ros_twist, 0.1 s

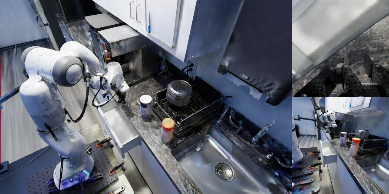R 412 222 258, 5 -8 -100, 66 75 -3, 29. Camera 104 -521 1127, 40 58 -71, 83 -56 0

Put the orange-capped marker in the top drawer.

twist: {linear: {x: 0.106, y: -0.035, z: 0.029}, angular: {x: 0.08, y: 0.00, z: -0.73}}
gripper: {position: 0.033}
